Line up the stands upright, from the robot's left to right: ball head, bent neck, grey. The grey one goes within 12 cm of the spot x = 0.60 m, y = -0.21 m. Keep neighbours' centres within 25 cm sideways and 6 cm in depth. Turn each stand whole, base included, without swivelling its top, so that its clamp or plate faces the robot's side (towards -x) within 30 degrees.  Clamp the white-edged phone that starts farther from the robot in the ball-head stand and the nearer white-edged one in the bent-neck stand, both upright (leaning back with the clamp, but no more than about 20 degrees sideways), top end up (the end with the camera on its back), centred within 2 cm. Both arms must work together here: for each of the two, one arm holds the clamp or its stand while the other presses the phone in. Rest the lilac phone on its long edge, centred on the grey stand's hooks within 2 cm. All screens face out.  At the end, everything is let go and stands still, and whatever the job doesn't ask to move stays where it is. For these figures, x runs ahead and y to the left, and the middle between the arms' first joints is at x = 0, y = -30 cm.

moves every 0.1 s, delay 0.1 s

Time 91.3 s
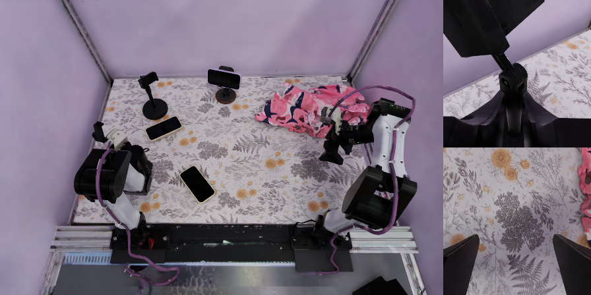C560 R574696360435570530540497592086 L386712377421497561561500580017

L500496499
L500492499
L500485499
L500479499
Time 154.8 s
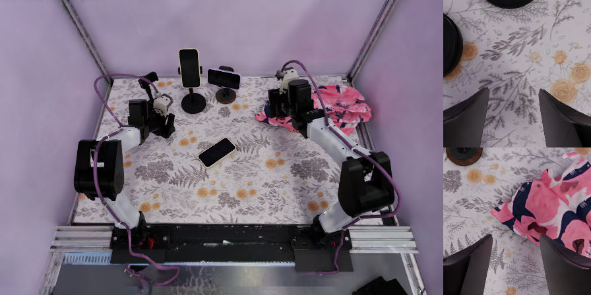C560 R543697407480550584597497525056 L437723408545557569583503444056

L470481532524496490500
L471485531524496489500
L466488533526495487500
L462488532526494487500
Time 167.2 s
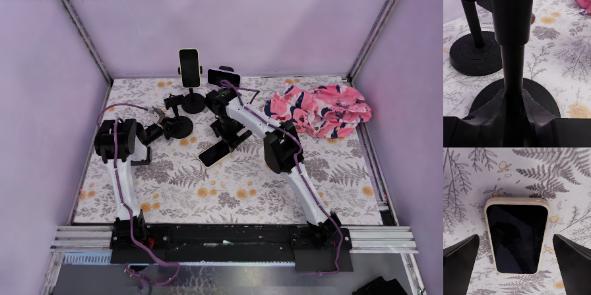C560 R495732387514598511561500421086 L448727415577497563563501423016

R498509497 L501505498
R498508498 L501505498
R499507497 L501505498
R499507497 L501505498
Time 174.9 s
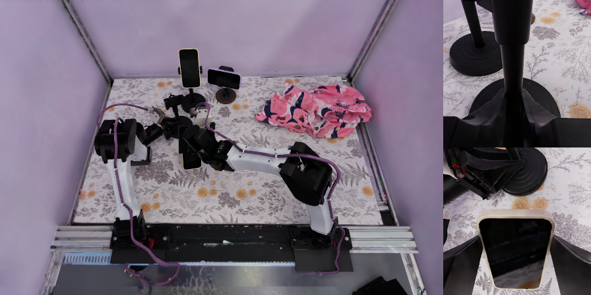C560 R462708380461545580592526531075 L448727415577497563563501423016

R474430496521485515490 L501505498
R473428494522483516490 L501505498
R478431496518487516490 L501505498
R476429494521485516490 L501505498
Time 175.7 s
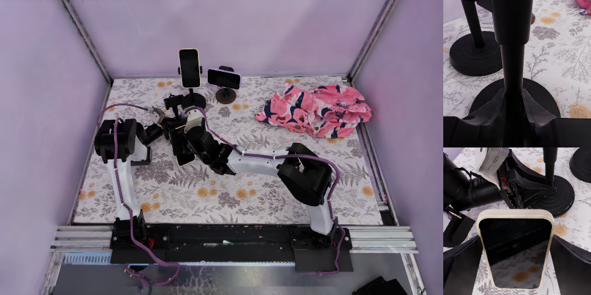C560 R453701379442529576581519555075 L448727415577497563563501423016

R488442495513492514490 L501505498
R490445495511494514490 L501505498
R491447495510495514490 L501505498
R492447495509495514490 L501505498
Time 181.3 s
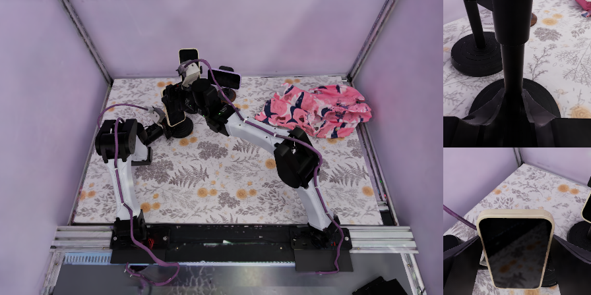C560 R448678407430513570571523567076 L448727416576496564564501424016

R531493520502512497490 L502552478475502499490
R531493520502512497490 L502552478475502499490
R531493521502512497490 L502552478475502499490
R531493521501512496490 L502552478475502499490
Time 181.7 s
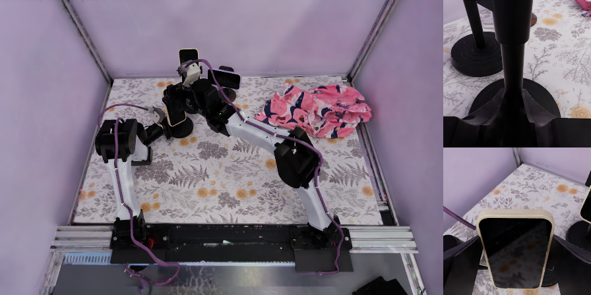C560 R449678407430513570571523567076 L448727416576496564564501424016

R530493520501511496490 L501552478475501499490
R528493520502511497490 L501552478474501499490
R526493519502511497490 L501552478474501499490
R521492515502509498490 L501552478474501499490
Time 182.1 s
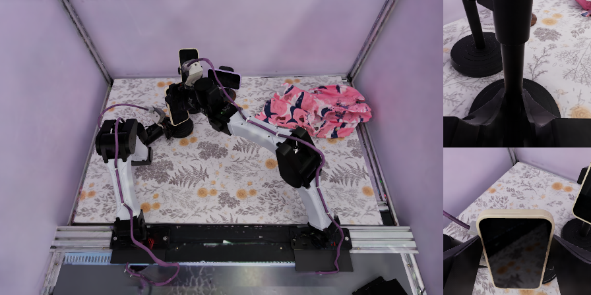C560 R452679409432515572573522565076 L448727416577496564564502423016

R513490510503507499490 L501552478474501499490
R506489505503504501490 L501552478474501499490
R501488501503502502490 L501552479475501499490
R499488500503501502490 L500551479475501499490
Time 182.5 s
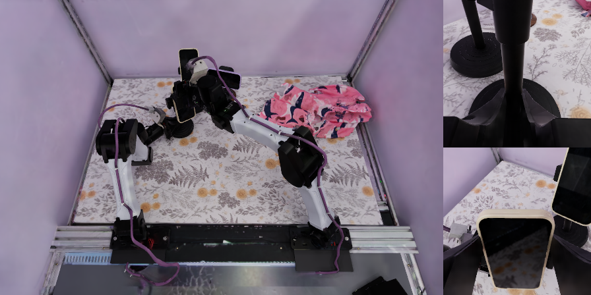C560 R456680412437518576578519560076 L448727416577496564564502423016

R499488499503500502490 L500551478475501499490
R498488499503500502490 L499552478474501499490
R498488499503500502490 L499552478474501499490
R500495501502504499490 L499551479475501499490
R501503502501507497490 L499552479474501499490
R500506503501510495490 L499552478474501499490
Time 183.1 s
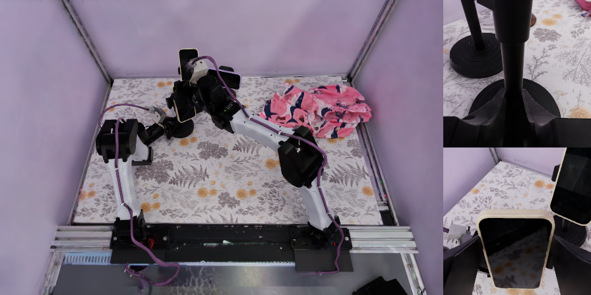C560 R457680413439518577579519559076 L449727416577496564564502423016

R498509503500512494490 L499552478474501498490
R495508503500510494490 L499552478474501498490
R491508502500508495490 L499551478475501498490
R486508502501505496490 L496551479475501499490
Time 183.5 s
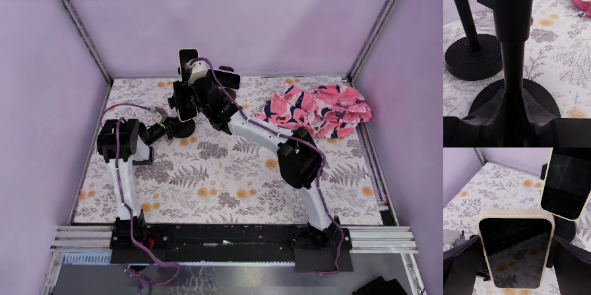C560 R458680413447520582585515551076 L450727416578496563563502422016

R483508502501504497490 L495551479475500499490
R480508501 L495551480475500499490
R477507500 L495552479474500499490
R475505499 L495551479475500499490
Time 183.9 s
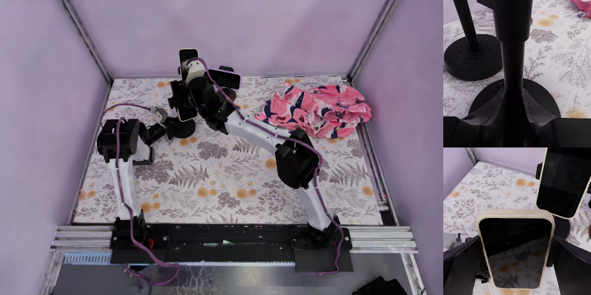C560 R458680413452521585588512547076 L450727416578496563563501422016

R474502498502498502490 L495552479475501499490
R476498494502498503490 L495544482479501500490
R477494491503498504490 L495537485483501501490
R477493491503498504490 L495532487486501501490
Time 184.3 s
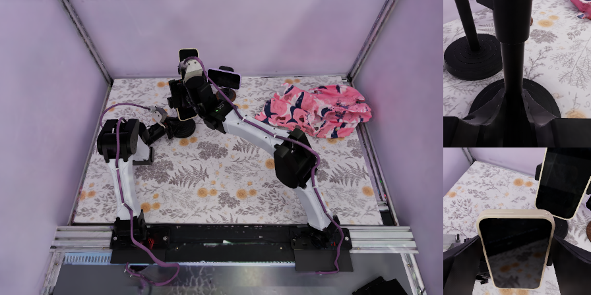C560 R458679414454522586589511545076 L450727416577496563563500423016

R477492490503497505490 L495528488488501501490
R477491490503496505490 L495524490489501501490
R477491490503496505490 L495524490489501501490
R477492490503496505490 L494521491491501501490
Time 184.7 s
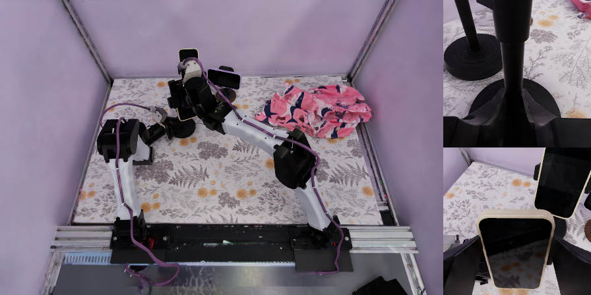C560 R458679413455522587589510544075 L450727416577496563563500423016

R477492490503496505490 L494518492492501501490
R477492490502495505490 L494515492494501501490
R477493490502495505490 L494512493495501501490
R477493491502495505490 L494510494496501501490
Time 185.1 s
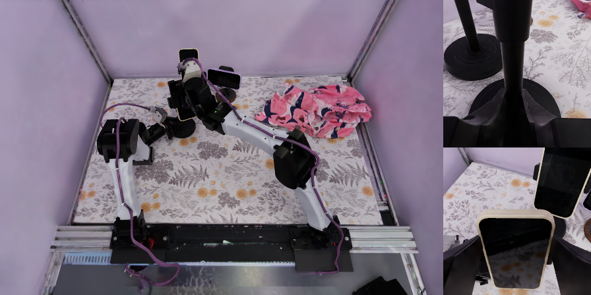C560 R457679413456522587590510543075 L450727416577496563563500422016

R480493494502495505490 L494509495496500501490
R486494498502496505490 L494510495496500501490
R487495497501496505490 L494510495496500501490
R488495497501496505490 L495510494496501501490
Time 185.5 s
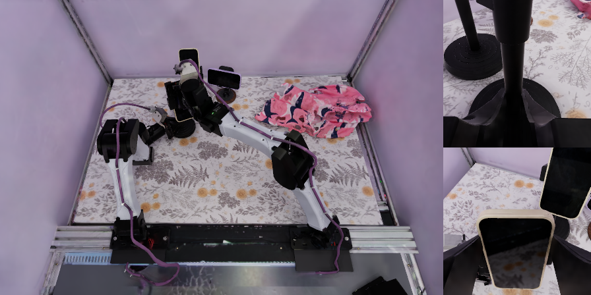C560 R455679412455521587589509544075 L450727416577496563563500423016

R488495497501496505490 L495510494496501501490
R488495497501496505490 L495510494496501502490
R489495496501496504490 L496510494496501502490
R491496496500496504490 L497511494496501502490
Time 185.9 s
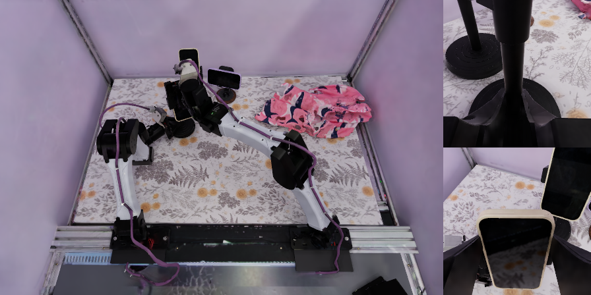C560 R454679412455520587589510544075 L450727416577496564564499423016

R493496497500497503490 L497510493496501502490
R495496498500498503490 L498510493497502502490
R495496497500497503490 L498510493497502502490
R495496498500498503490 L498510493497502502490
R496496498500498503490 L499510493496502502490
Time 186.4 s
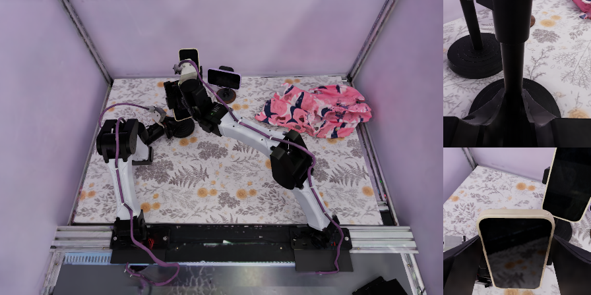C560 R454679413455519587589510544075 L449727416577496564564499423016

R496496498500498502490 L499511493496502502490
R497496498 L499511493496502502490
R497496497 L499510493496502502490
R497496497 L499510493497502502490
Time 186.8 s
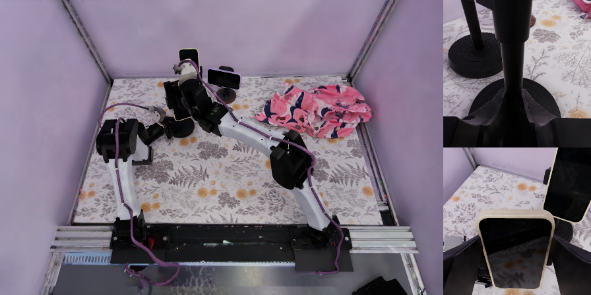C560 R454679413454519587589510545075 L449727416577496564564499423016

R497496497500499502514 L499510493497502502490
R497497498500499502512 L499510493497502502490
R497497498500499502511 L500509493497502502490
R502508497498500496500 L499509494496501501490
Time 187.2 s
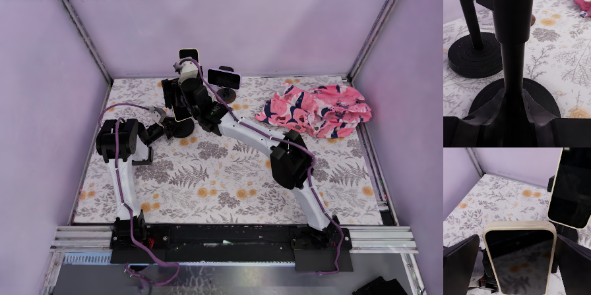C560 R452674413452513587587515546086 L449728416577496564564501423016

R504519496496500492500 L500508494496501500490
R505521496495500491500 L500509494496501500490
R505521496495500491500 L500509494496501500490
R505521496495500491500 L500508494496501500490
R505521496495500491500 L500508494496501500490
R507517492495500492500 L500508494496501500490
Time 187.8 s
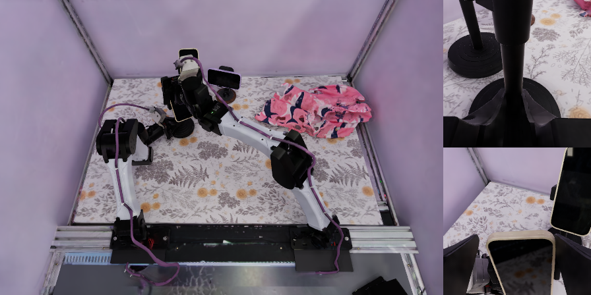C560 R452672413451511587587517547086 L449728416577496564564501423016

R509513488496500492500 L500508494496501500490
R513506482496501494500 L500508494496501500490
R516499476497501494500 L499508494496501500490
R520494469497501496500 L499508495495501500490
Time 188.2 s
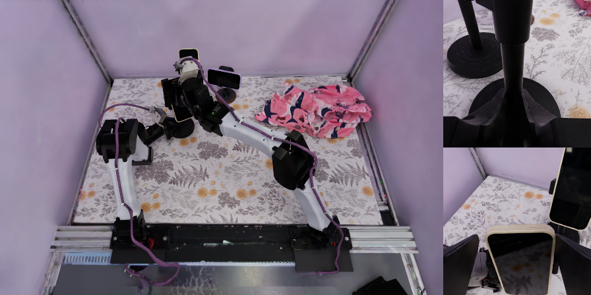C560 R453674411451514586587514547086 L449728416577496563563502423016

R522490466498502497500 L499508495495500500490
R526492462498502498500 L499508496495500500490
R531497464498504498500 L499508495495500500490
R535505468498505497500 L499501495495500500490
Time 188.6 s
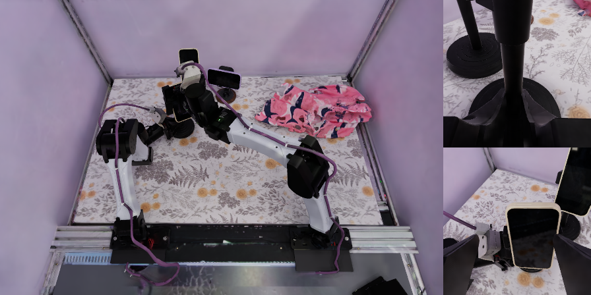C560 R456668398447515583585513551086 L449728415578496563563502422016

R535509471498507498500 L499494495495500500490
R534509473499507499500 L499485495495500500490
R533510474499507499500 L499475496496500500490
R531509476499507499500 L497463502
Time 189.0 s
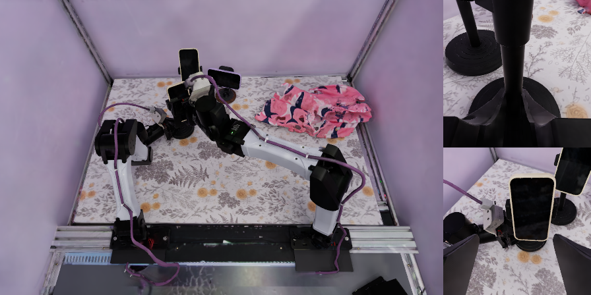C560 R463668385446517582584512552086 L449728414578500563563500422016

R530508479499508500500 L495452507499501498490
R528509481499508500500 L488444518503503498490
R528512483499508499500 L483437529507505498490
R524513491499508498500 L482437532511504498490
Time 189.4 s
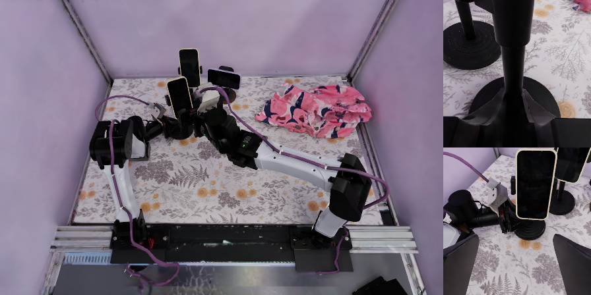C560 R469666375446516582584513553086 L448726414580507560561490421016

R522514494499508498500 L478435540515503499490
R517514501498508498500 L485436532519503500490
R518517499498508498500 L485434539522505501490
R515516502498507498500 L489436531523505501490
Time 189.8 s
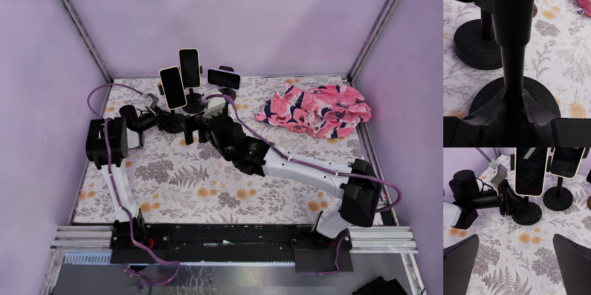C560 R472665371446515583584514552086 L443725420580511558559481422016

R517517498498507497500 L486433538524506502490
R515515501498507497500 L488433531525505502490
R514515503498507497500 L491433526526504502490
R516516501498507497500 L487435531526505502490
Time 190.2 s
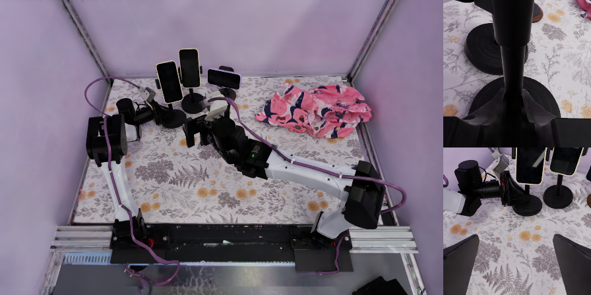C560 R473665369446515583584514552086 L440724426582510556557479420016

R519519497498507496500 L483437540526507503490
R518519497498507496500 L483437540527506503490
R516516501498507497500 L485436530526503503490
R515516503498507497500 L487436523525504503490
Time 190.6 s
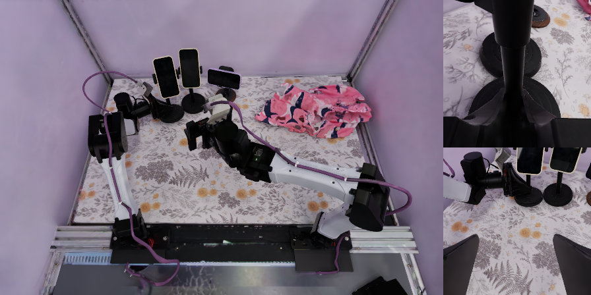C560 R474665366446514583584514552086 L437725433584508553553479418016

R518520499498507496500 L486440532525507504490
R520521494498507496500 L481445544526508504490
R519518494498507496500 L480447541526506504490
R518515497498508497500 L479455533524504504490
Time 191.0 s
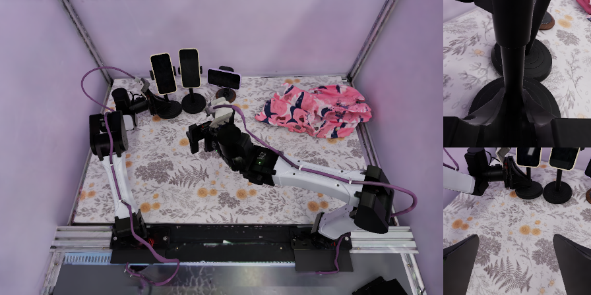C560 R476665363446514583584514553086 L434725440587506548549480415016

R517517500498508496500 L482463526522504504490
R518522500497508495500 L487472522520503504490
R517524500497507494500 L490479519518501503490
R516523502497507494500 L492481514516499503490
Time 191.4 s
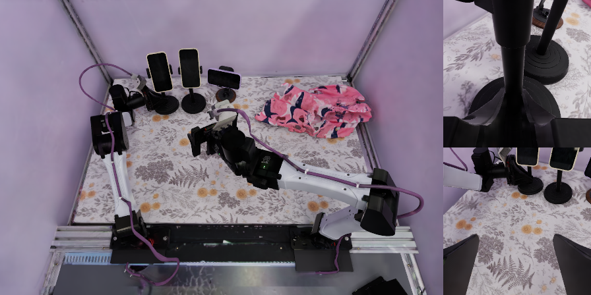C560 R477664360446513583584515552086 L431726446590502544544487411016

R516523502497507494500 L492485512514498502490
R516525502497507494500 L492489512511497501490
R515526502497507493500 L492491512509496501490
R515525502497507493500 L492493511506495500490
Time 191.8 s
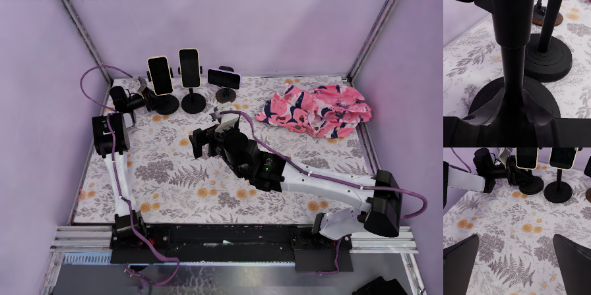C560 R478663359446512583584516552086 L431727446591500541541496409016

R514524503497507494500 L492494510504495500490
R515524503497507494500 L492497511503495499490
R516524503497507493500 L492500511503494499490
R515524502497507493500 L492502510502494499490
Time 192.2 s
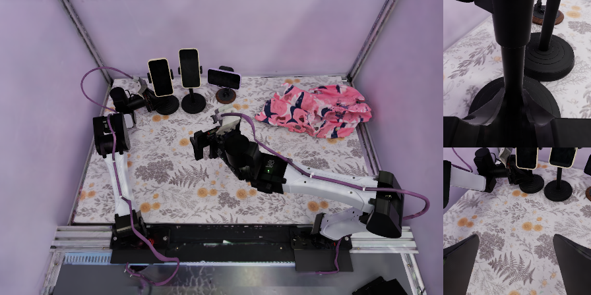C560 R479664357446512583584516552086 L431728446592500540540500408016

R514524503497507493500 L492501509500494499490
R513525505497507493500 L492500509500494498490
R513526507497507493500 L492500509500494498490
R513526507497507493500 L492500509500494498490
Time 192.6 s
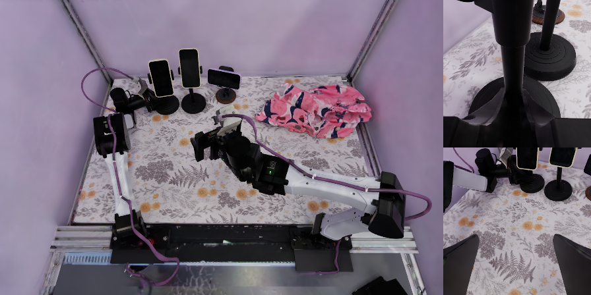C560 R480663356446512583584516552086 L431728447592499540540501408016

R511523506497506494500 L492501509499494498490
R508514505498505496500 L492501509499494498490
R504506504499503498500 L492501509499494499490
R502503503 L492501509499494499490
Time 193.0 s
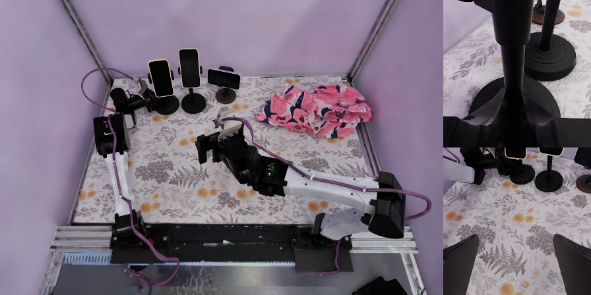C560 R482669357451517585587513548086 L431728447592499540540501408016

R500502502 L492500509500494499490
R499501501 L492500509500494499490
L492500509500494499490
R499501501 L492500509500494499490
R499501501 L492500509500494499490
L492500509500494499490
R498501500 L492500509500494499490
